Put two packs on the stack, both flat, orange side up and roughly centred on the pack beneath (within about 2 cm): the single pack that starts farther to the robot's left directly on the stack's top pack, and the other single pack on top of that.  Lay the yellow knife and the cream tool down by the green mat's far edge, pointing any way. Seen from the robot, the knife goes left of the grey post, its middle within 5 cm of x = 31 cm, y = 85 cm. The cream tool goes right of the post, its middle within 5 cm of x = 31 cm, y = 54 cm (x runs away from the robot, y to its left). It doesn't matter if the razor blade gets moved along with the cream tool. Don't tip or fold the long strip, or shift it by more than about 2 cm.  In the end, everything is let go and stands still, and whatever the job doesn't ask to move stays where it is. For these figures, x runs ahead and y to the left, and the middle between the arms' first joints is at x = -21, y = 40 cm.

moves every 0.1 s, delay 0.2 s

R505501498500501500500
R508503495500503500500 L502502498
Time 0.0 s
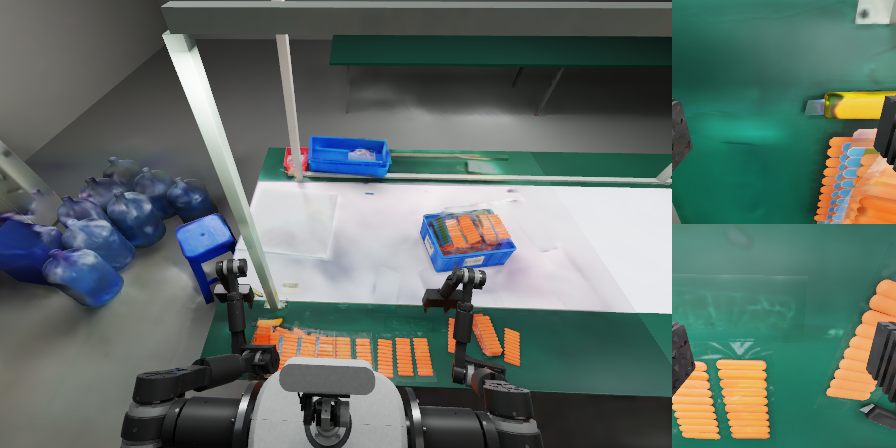C549 R602796391498600500600502498080e609776324 L392797396502600497600498498080e415773333

R518504489500506500500 L502502498
R527506484500508500500 L501501499
R538509479500511500500
R544511475499513499500e526509473
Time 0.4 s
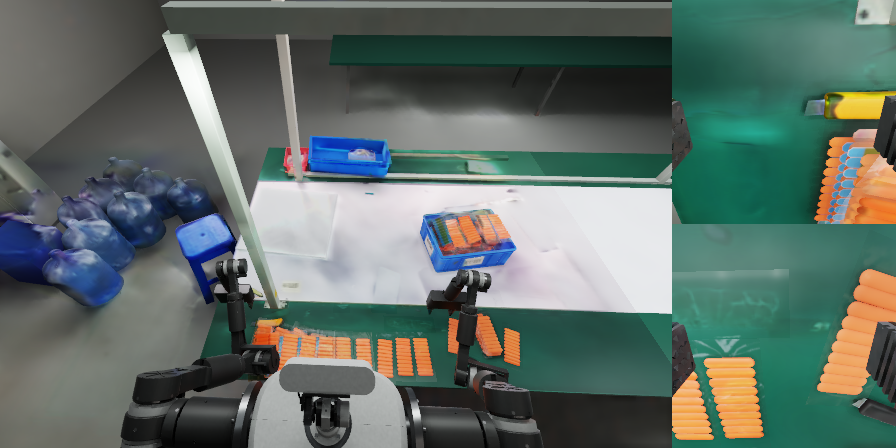C549 R608796388499600500600501493080e612777321 L392797396502600497600498498080e415773333

R538515478499512499500e523508474
R533517481500509499500
R519520487499506500500
R509523493499503501500
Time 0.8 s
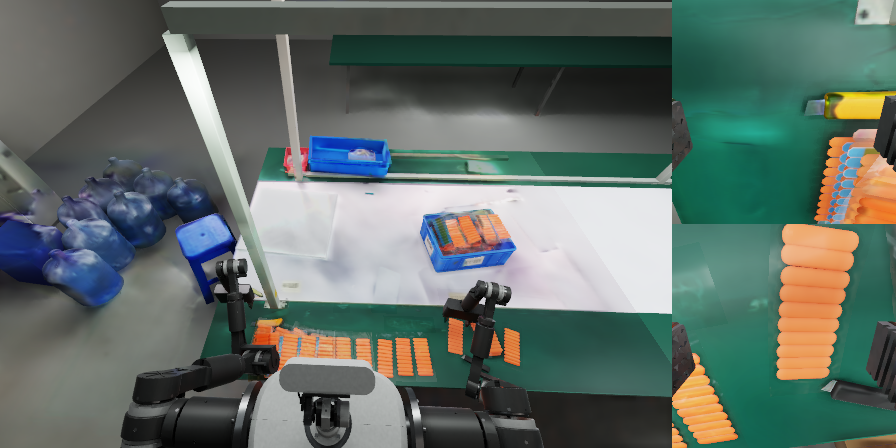C549 R624800379501600500597499477080e620780312 L392797396502600497600498498080e415773333

R502521497
R499518497
R498512498e504502492
R498508498e506500494
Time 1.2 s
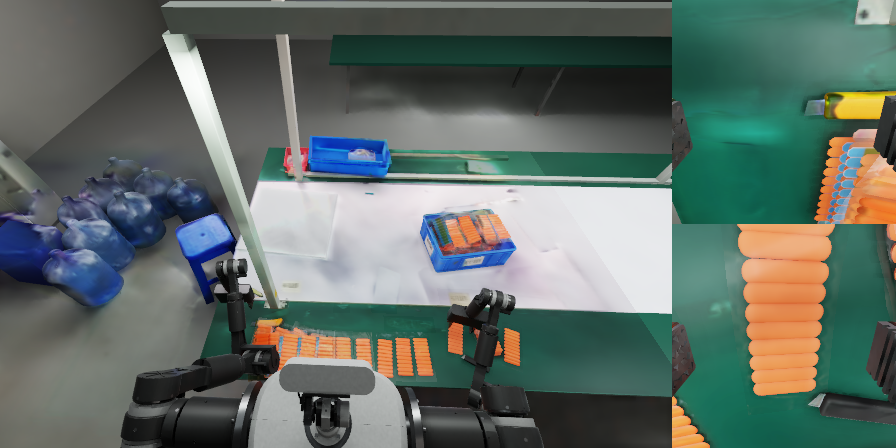C549 R628807377501600500596499473080e621782306 L392797396502600497600498498080e415773333

R500505499
R499503499
R499502499
R498502499
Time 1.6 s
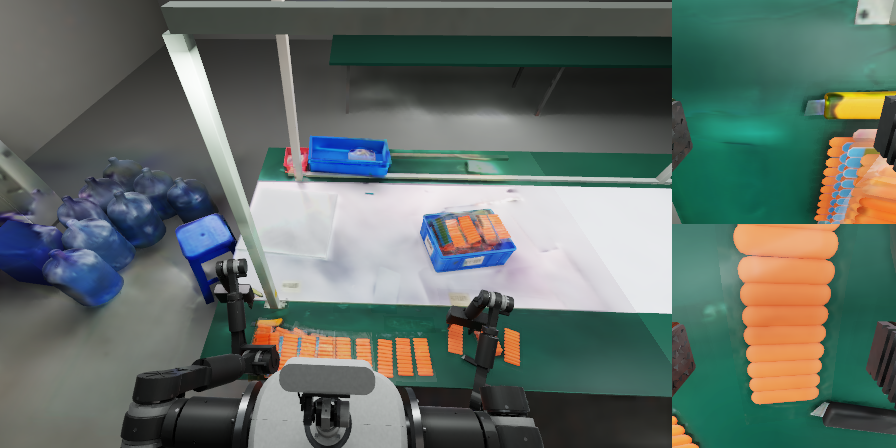C549 R628810377501600500596499473080e622783304 L392797396502600497600498498080e415773333

R498502499
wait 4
R500504500
R501507500
R501515500500501500500
R501522501
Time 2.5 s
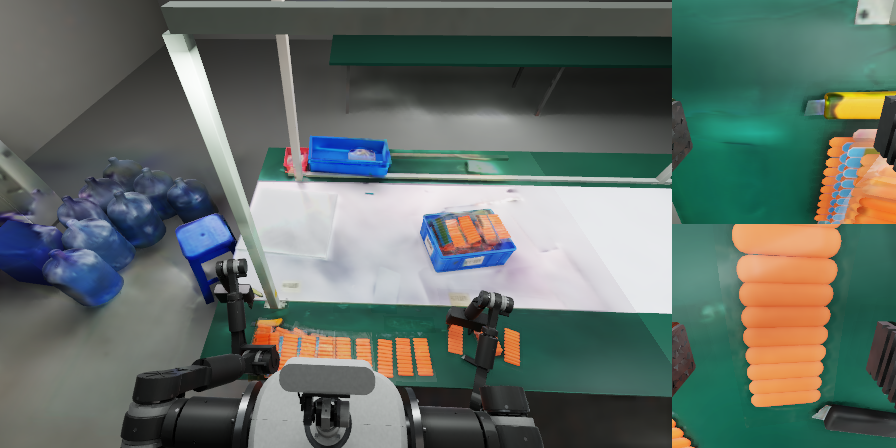C549 R628811377500600500596500473080e622783304 L392797396502600497600498498080e415773333

R501522499
R501520499
R500514499
R500509499499501500500e505500495
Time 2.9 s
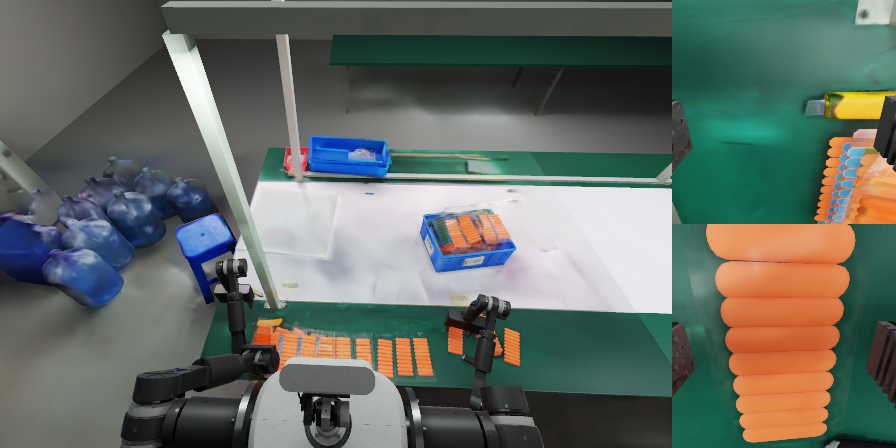C549 R629820377500600501596500471080e621784301 L392797396502600497600498498080e415773333

R500505499e507499497
R501503499
R500502500500500500460
R500501500500500500460
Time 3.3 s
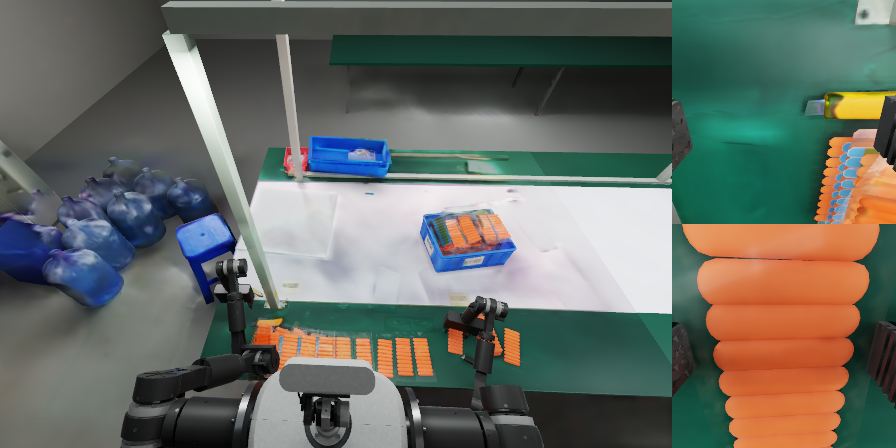C549 R629823377500600500596500471080e621785299 L392797396502600497600498498080e415773333

R500500500500500500460
R501500500500500500460
R500500500500500500460
hold
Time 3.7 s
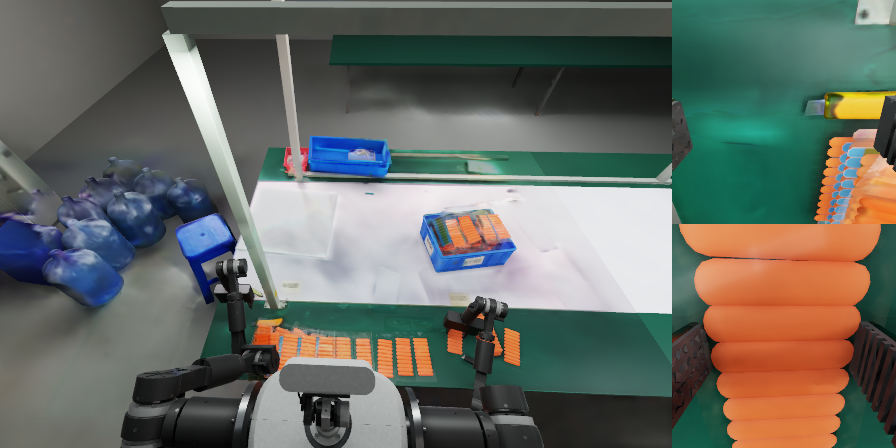C549 R628823377500600500596500471064e621785299 L392797396502600497600498498080e415773333

R501497500
R501493500
R503485501
R506478502501499499490
R517475504501495499490
R527476505500491500490
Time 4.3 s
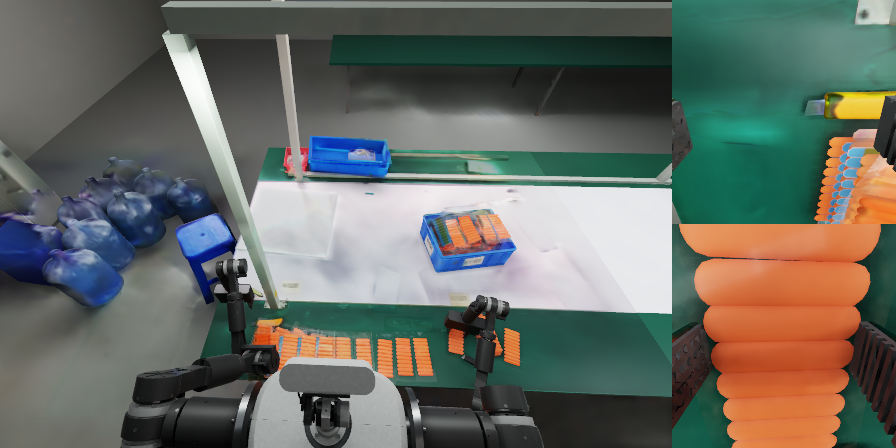C549 R629820377500600499596500471064e623784300 L392797396502600497600498498080e415773333

R541482506500488500490
R552487505501485499490
R554495504500485499490e544480495
R551502503500486499490e539480494
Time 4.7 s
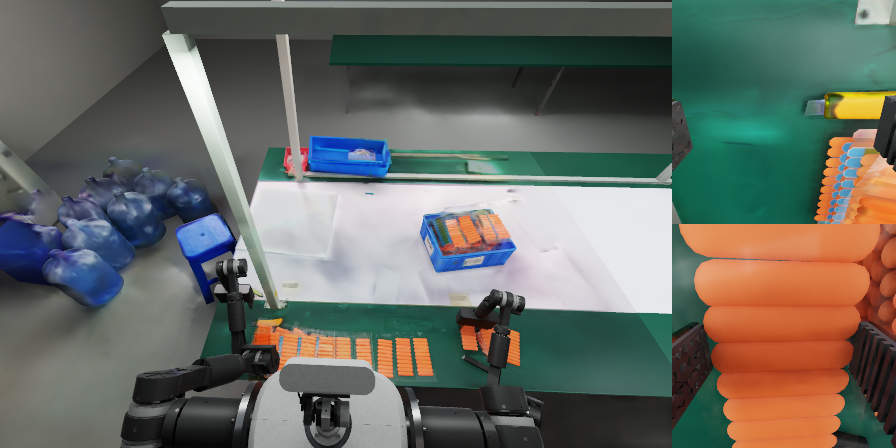C549 R641811378500600500599500488064e634778303 L392797396502600497600498498080e415773333

R539507501500489499490
R528510500499493499490
R515511500499496500490
R507509500
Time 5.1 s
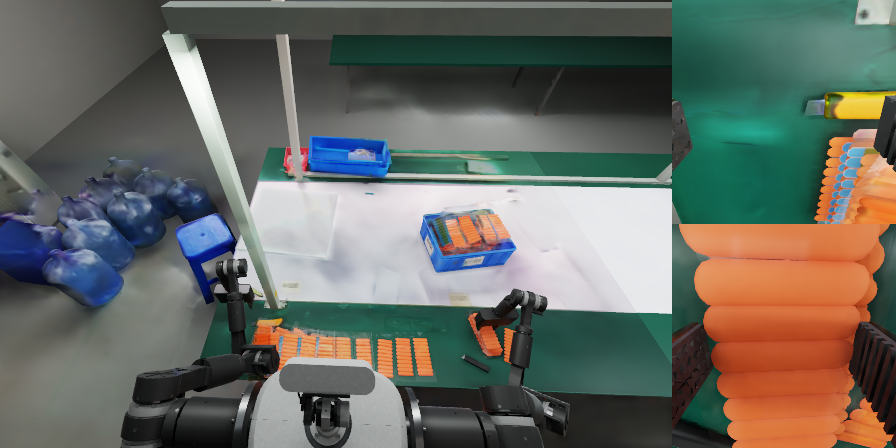C549 R661813379500600500600500508064e647772301 L392797396502600497600498498080e415773333

R503506499
R501503499
hold
hold
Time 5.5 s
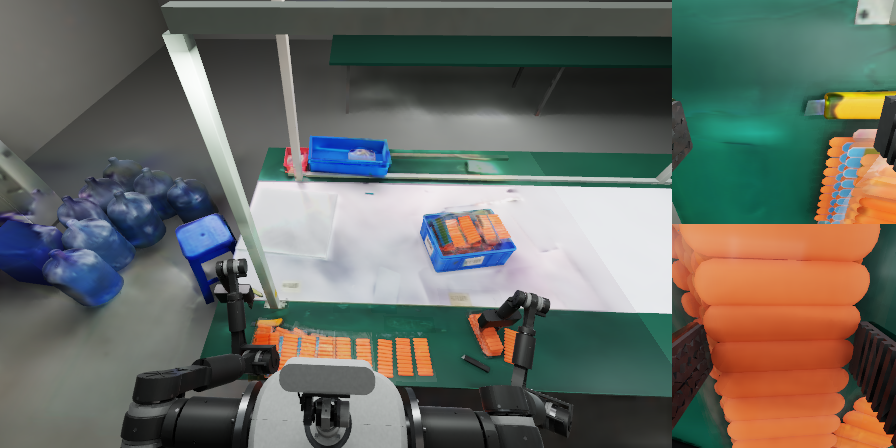C549 R663815379500600500600500509064e648771300 L392797396502600497600498498080e415773333

hold
hold
R500500500500499500517
R500500500500499500517
R500496500500501500511
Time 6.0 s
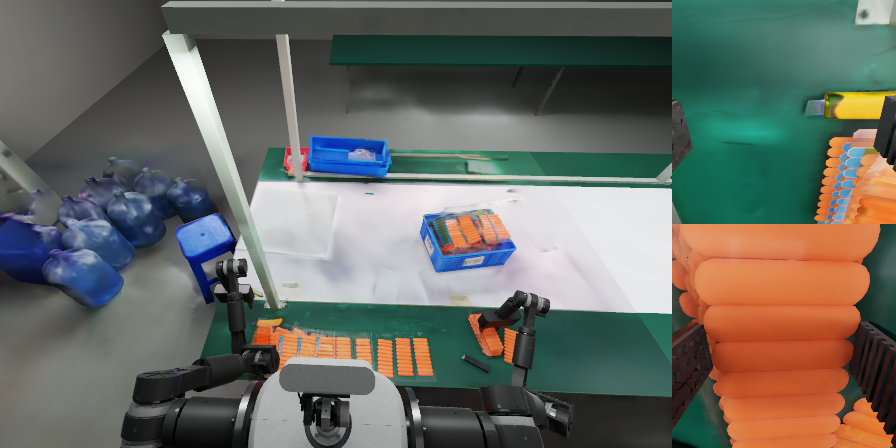C549 R663815379500600500600500509066e648771300 L392797396502600497600498498080e415773333

R501492500
R505485499501502499500
R508478498501504499500
R519476495500508500500
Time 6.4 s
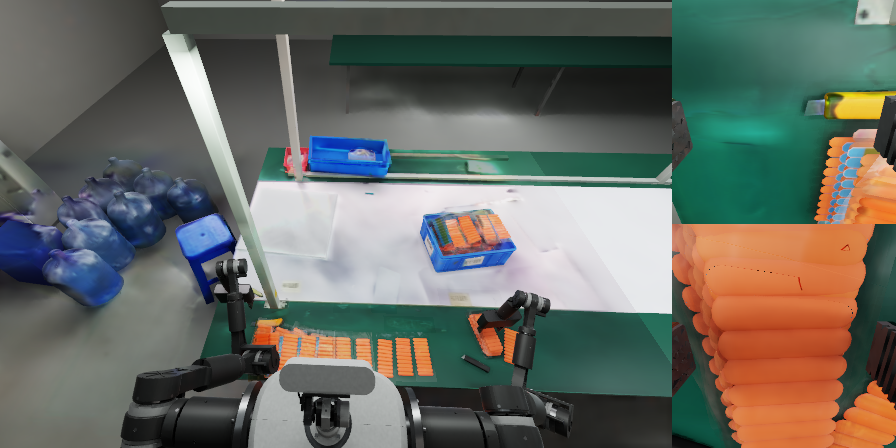C549 R663813378501600500600500508080e649771300 L392797396502600497600498498080e415773333

R528475493500513500500
R537480491501518500500
R544486489501521500500
R539495489500518500500
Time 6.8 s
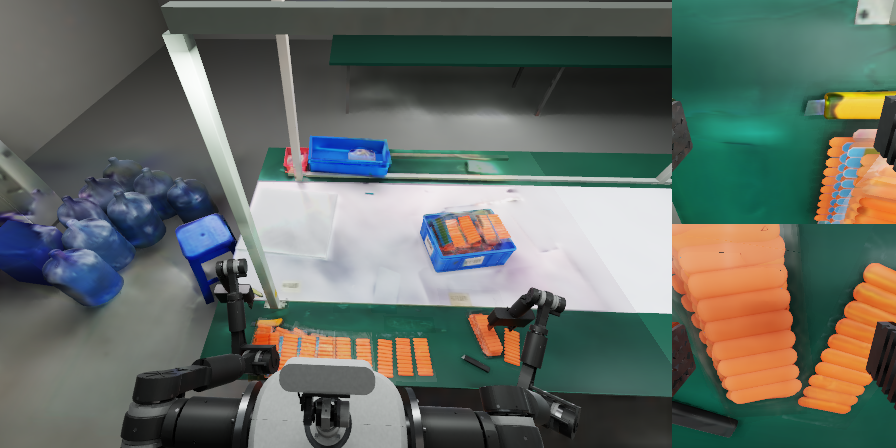C549 R673803376500600500599500489080e653768301 L392797396502600497600498498080e415773333

R531502490500515500500
R520510494500510500500
R510516497500505500500
R503517498
